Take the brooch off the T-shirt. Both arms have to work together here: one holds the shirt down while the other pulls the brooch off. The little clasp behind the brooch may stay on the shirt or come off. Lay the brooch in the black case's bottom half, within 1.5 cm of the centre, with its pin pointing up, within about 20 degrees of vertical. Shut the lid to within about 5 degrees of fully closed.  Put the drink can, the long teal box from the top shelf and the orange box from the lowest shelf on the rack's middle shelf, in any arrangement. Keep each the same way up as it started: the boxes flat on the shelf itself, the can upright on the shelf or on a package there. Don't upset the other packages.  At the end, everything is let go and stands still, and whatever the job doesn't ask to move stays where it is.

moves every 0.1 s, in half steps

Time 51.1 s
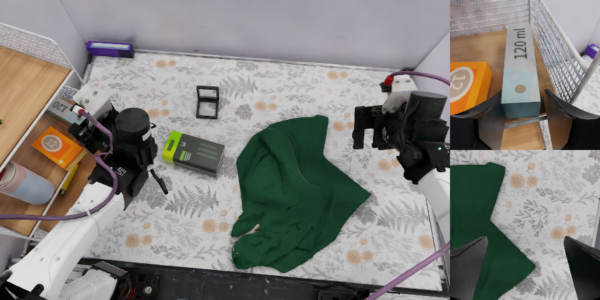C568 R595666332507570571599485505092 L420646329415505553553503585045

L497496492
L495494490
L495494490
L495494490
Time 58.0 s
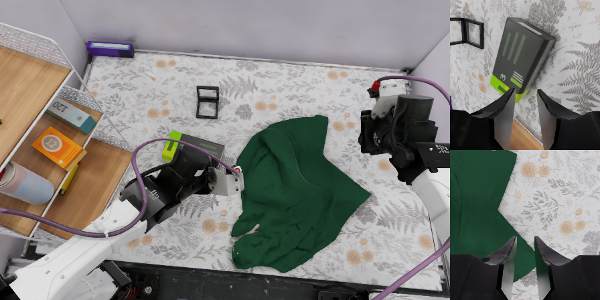C568 R590669329504575567599486510021 L485681311539577551511551415028

R452534434474490498500 L523522462481538510500
R451534428472490498500 L524524458479540510500
R451534424472492498500 L524524454479542510500
R460532431474494498500 L522520456481538508500
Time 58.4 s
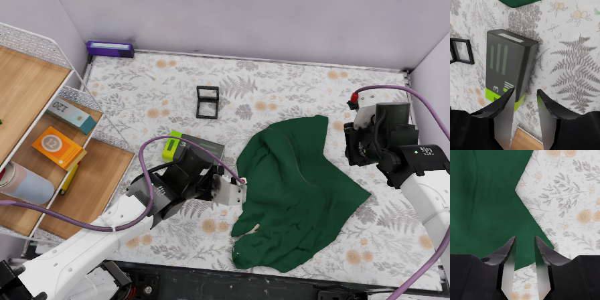C568 R582674322499582557597488519021 L487684308542582539494546411028

R453536426472492496500 L522520452478540506500
R453536424470492497500 L521520448476542506500
R460534431474494496500 L520516452478538504500
R457536425472494496500 L521518446476540504500
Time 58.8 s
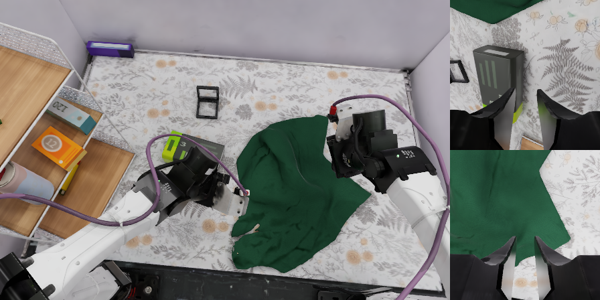C568 R573679313495589546595490528021 L491687303544586525475539411028

R457540421470494497500 L519520440474544504500
R462536429472494496500 L517516444476538502500
R457540425468492497500 L519516440474540502500
R457544423466492497500 L518514436472542500500
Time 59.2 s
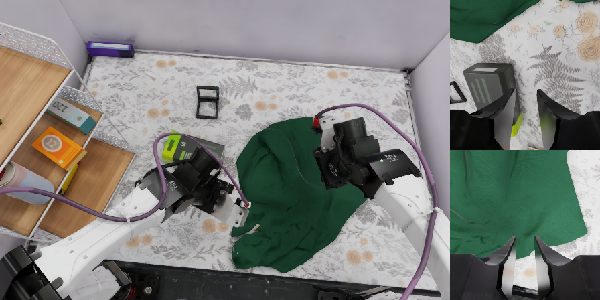C568 R566682306494593537593493535021 L493690298545589512459532414028

R462544429468494497500 L517510440474538500500
R459556423463494495500 L516510436472540498500
R457562421463494495500 L516510430470544497500
R464556429468494497500 L514508434472538496500
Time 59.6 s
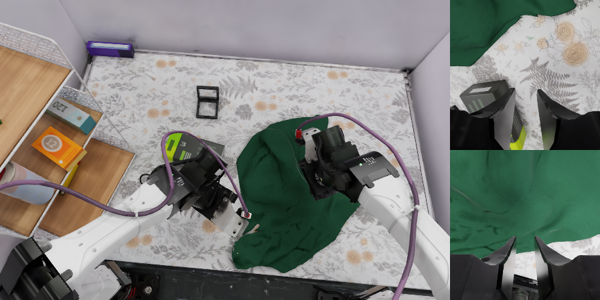C568 R560686300493596528592495540021 L495691294545589500447526420028

R470566436470496497500 L516506428467542495500
R479572446474498498500 L517504420465544493500
R486582457478500498500 L520500412461548489500
R489588469484500499500 L520498404459550486500
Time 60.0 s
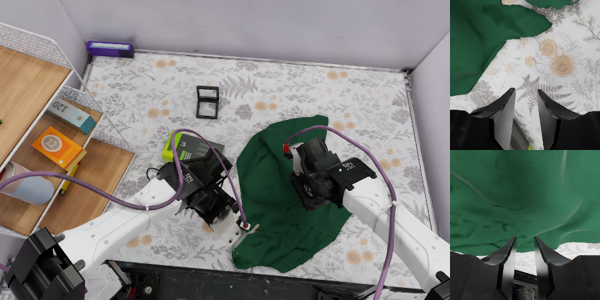C568 R556697292495599516590498543021 L499693287544588481431520431028

R490568483492502501500 L519492400456550484500
R491552489 L519484400454550480500
R491536493 L523484398454548478500
R493530491 L521486400454544478500
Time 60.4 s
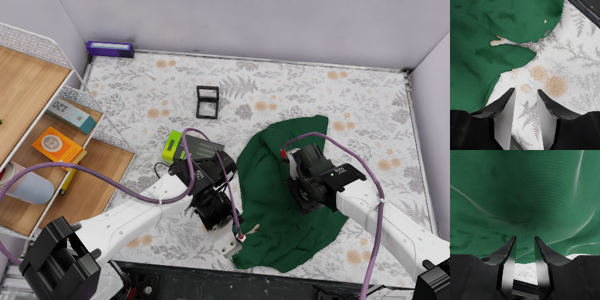C568 R556703292494598517590498543021 L503693278544580460418518446028

R495526486494500501500 L514488410458534482500
R497522484492500499500 L510496427465522487500
R498520482492500499500 L507500441471512493500
R498518480490500499500 L506504449476506496500
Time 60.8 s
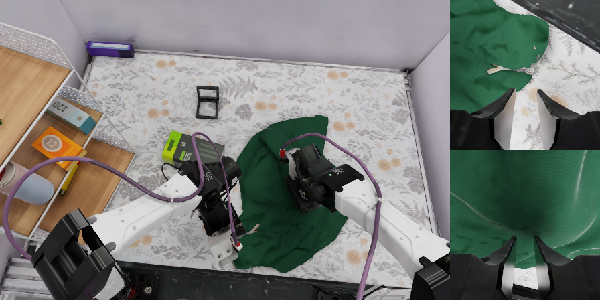C568 R555704293494598518590498543021 L506695272542574448412519456028

R500518480490500499500 L502508454478502498500
R500518478490500499500 L498512458478500498500
R500518478490500499500 L494516456478500500500
R500516478490500499500 L492518457478500502500
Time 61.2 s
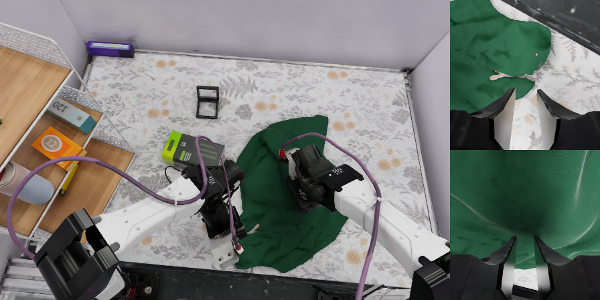C568 R555705293493598517590498543021 L507696270543573447412521458028

R500518478490500499500 L492518457478500502500
R500516480492500499500 L490514459476498504500
R501510484494500499500 L489510463476496504500
R501510484494502499500 L487504463476496504500
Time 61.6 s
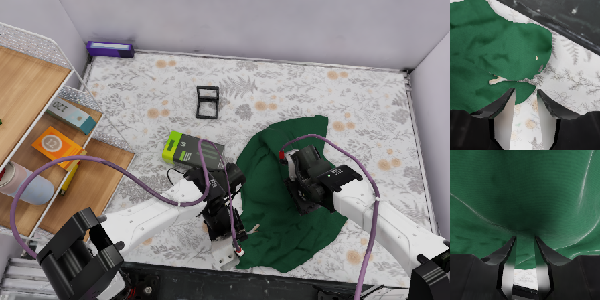C568 R555706292494598516590499543021 L508698270543573447412522459028

R501510486494502499500 L487502463476496504500
R501508486494500499500 L485502461476496506500
R501508486494500499500 L485500461476496506500
R501506488494500499500 L485500465478496506500
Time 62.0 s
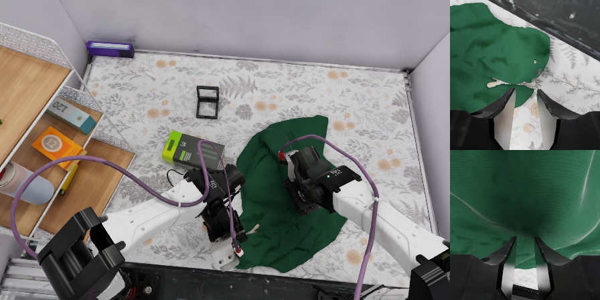C568 R555706292494599516590499543021 L508699268543571445412520457028

R501506488494500499500 L488498473482498506500
R503504492 L490498483488498503500
R503502492 L493498491494500503500
R501502494 L496500496
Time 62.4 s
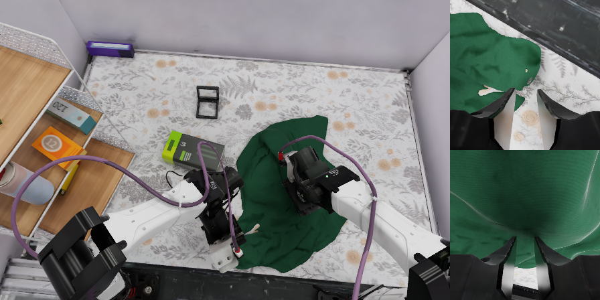C568 R555707291494599515590499543021 L507698265543568440412516455028

R502500496
hold
L500500504
L502500504
L502500504
L500500504
L500500504
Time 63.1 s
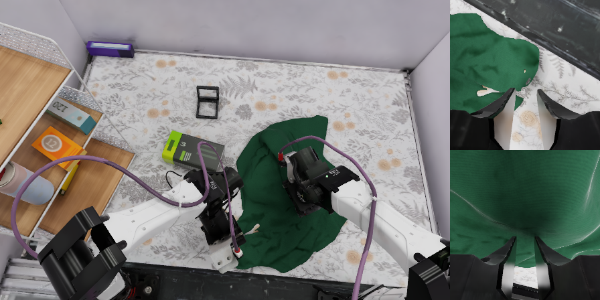C568 R555707291494599514590499543021 L506698264542568440412515455028

L502500504
L500500504
R499494514508500499500 L502500504
R498490524512500501500
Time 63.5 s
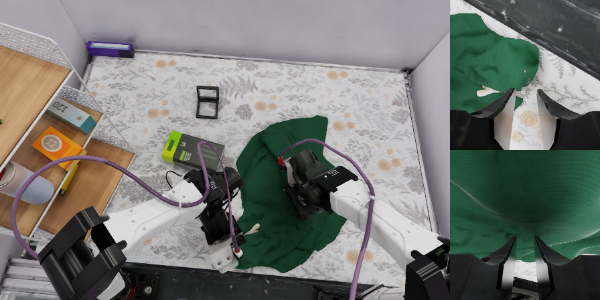C568 R556708287495600508590501543021 L506698264542568440412515455028

R498490526512500501500
R496490524512500501500
R496492524512500501500 L508508503
R496494522512500501500 L514518501
R496494522510500501500 L518526498
R498494518510500501500 L518532496502502500500
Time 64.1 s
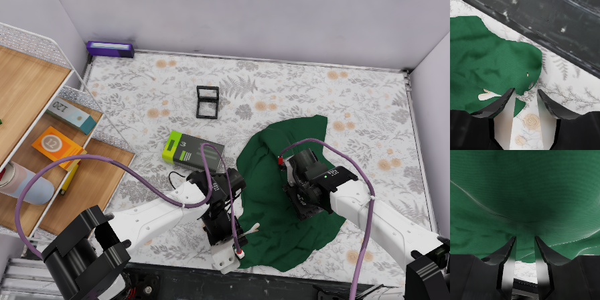C568 R555708288494599509590501543021 L508699264542568440412516456028

R498494518508500501500 L510526497
R497494516508500501500 L506524495
R497494516508500501500 L505520493
R497494514508500501500 L505520490
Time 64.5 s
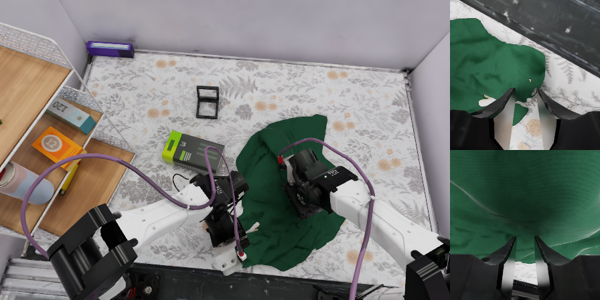C568 R555708289494599510590501543021 L510702263542568440411517457028

R499496512506500501500 L505520490
R499496510 L501522488
R500496504 L497522488
L497518490
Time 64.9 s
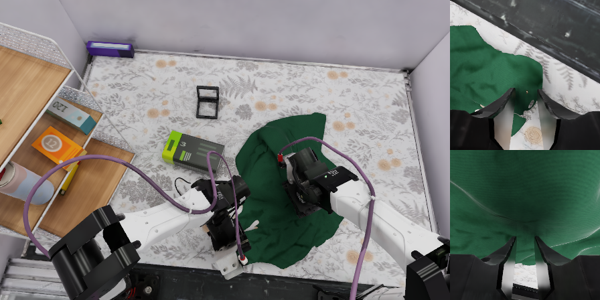C568 R555708290494599513590500543021 L510704261542568440411517458028

R502496498 L497512494
R502498496 L500508500
R501498494 L498506500
R501498494 L498506498
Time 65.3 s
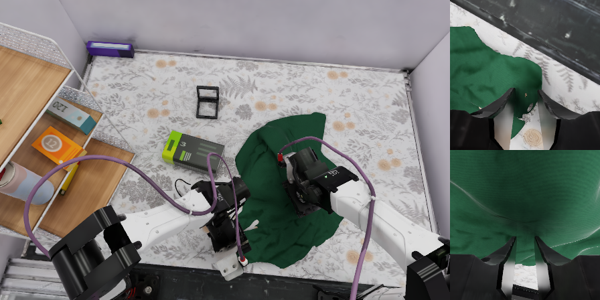C568 R555708291493599514590500543021 L510705261542568440411517457028

R501498494 L496506498
R501498494 L498506498
R501498494
R501500494
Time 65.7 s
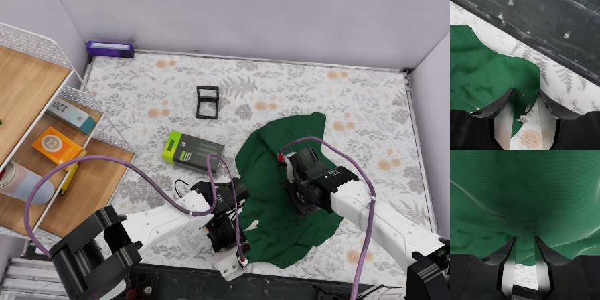C568 R555707291493599514590500543021 L510706261542568440411516456028

R501500494
R501500494
hold
hold
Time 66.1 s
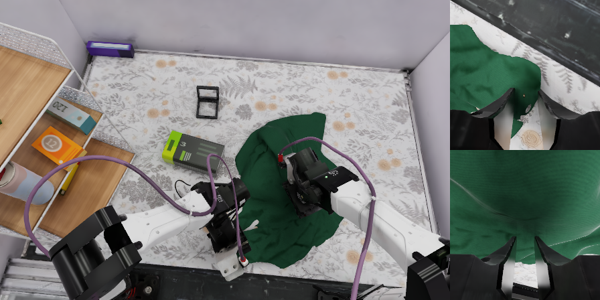C568 R555707290494599513590500543021 L510706261542569440411516456028

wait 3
R498500502 L498498504
R498502502 L497498508
R500504502 L497498512
R500504502 L495498516500498500500
R500504502 L497498514
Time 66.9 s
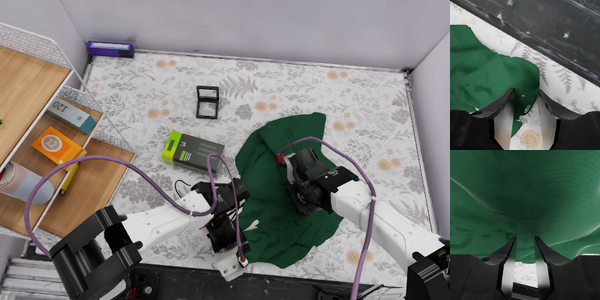C568 R555707290494599513590500543021 L510706261542569440411516456028

R498504500 L499498514
R498504502 L499498514
R500504502 L499498512
R500504502 L499498512
R500504502 L499498512
R498504500 L501496512
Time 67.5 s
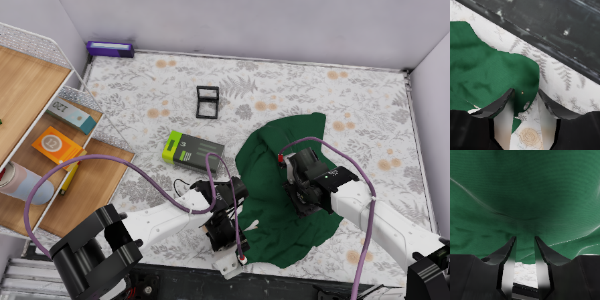C568 R555707290494599513590500543021 L509706262542569440412515456028

R500504500 L503496508
R500504498 L507494505
R502504498 L506494503
R502504498 L504496502
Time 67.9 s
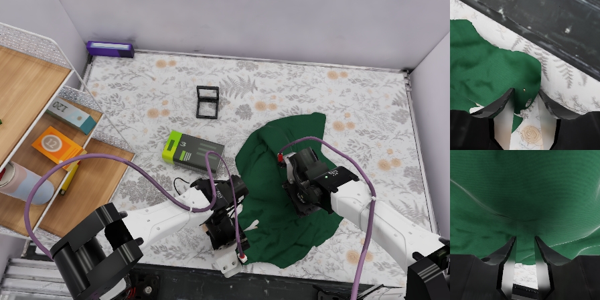C568 R555707291494599514590500543021 L509706263542569440412516456028

R502504496
R502504496
R502504496
R502506496 L500500500500500500472
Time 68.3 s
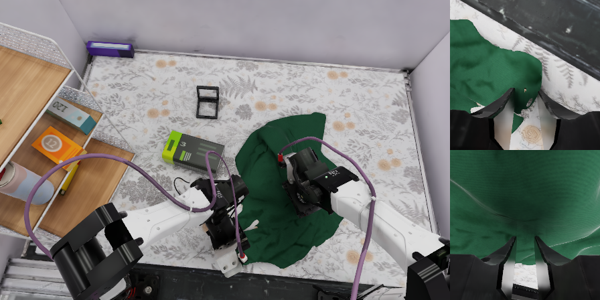C568 R555708290494599514590500543021 L509706263542569441412516456028

R502506496 L500500500500500500472
R502506496 L498500498500500500482
R502506496 L496500496
R502506496 L492500495
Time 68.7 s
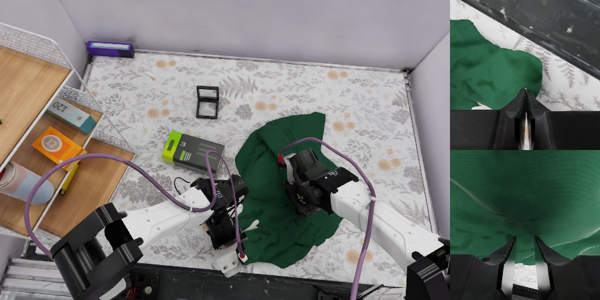C568 R555708290494599513590500543021 L510706263542569441412516456001

R502506496 L487500491
R504506496 L479500486
R504506496 L470500483
R504506496 L470500481
R501506494 L466498479
R501506494 L464498475496500504500
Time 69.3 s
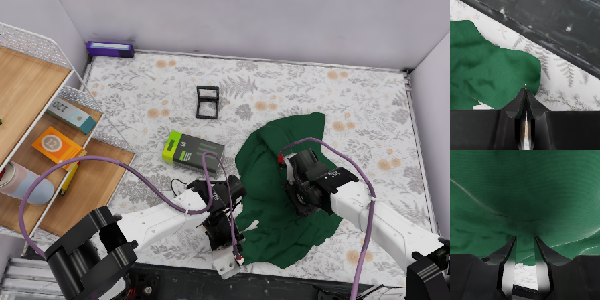C568 R555708290493599514590500543020 L509705263544569442412520457001

R501506494 L460496473495500507500
R504506496 L457496470495498507500
R504506496 L455494468493498509500
R504506496 L463494473495498507500
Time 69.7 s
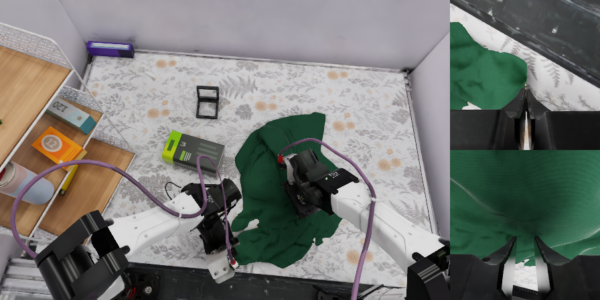C568 R555708290493599514590501543020 L505705260542569441411518457001

R504506496 L478492484
R504504496 L483498487
R504504496 L485500489
R504504496 L485500489
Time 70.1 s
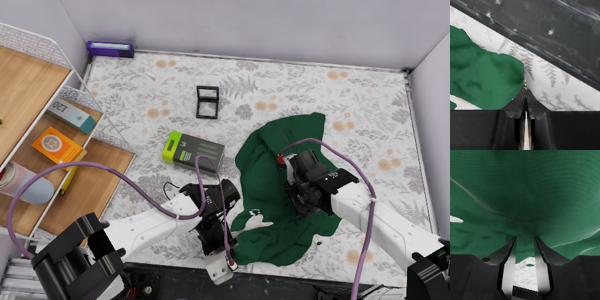C568 R555708290493599514590501543020 L504704260542569441411517457001

R504504496 L487500489
R504502496 L489500491
R504502496 L493498495
R504502496
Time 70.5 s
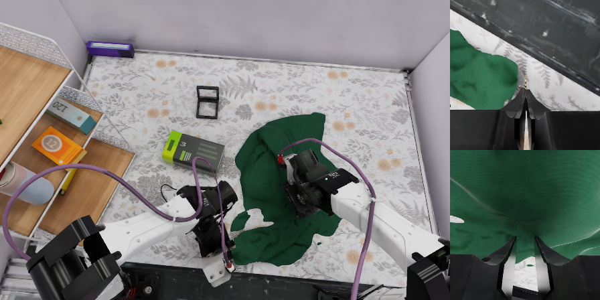C568 R555708290493599514590501543020 L503704259542569441411517457001

R504502496
R504502496
R504502496
R504502496
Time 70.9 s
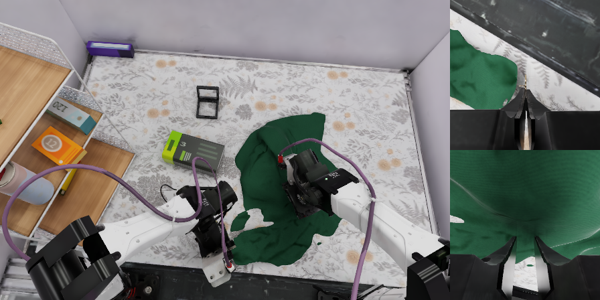C568 R555708290493599514590501543020 L503704259542569441412516456001

R504502496
R504492496 L482478502508490501500
R502480496 L464454503516478503500
R502478498 L464454505516478503500
R502452500 L468446529523470506500
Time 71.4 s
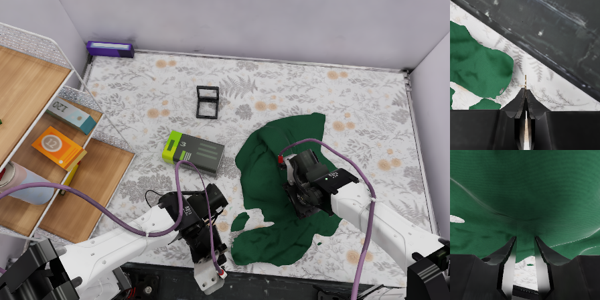C568 R555708289494599513590500543020 L499697258548572449416522451001

R500424502 L470456551521464512500
R495400510 L472468575522462518500
R484382527513500507500 L484464592523464514500
R484378527517500509500 L497462601525468510500
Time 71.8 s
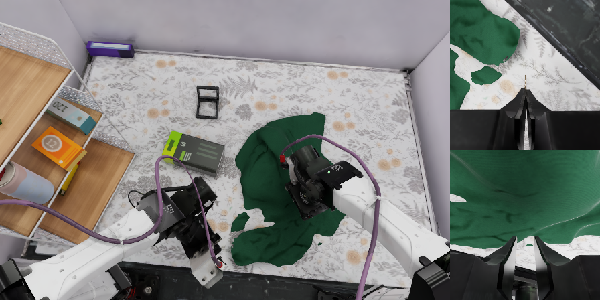C568 R557702287497600506590500543020 L494693265550578462423520440001

R488384521517500509500 L503460606525470508500
R490392519515500507500 L506462608525470508500
R490400519515500507500 L505466606525472510500
R488420519515500509500 L506466608525472510500
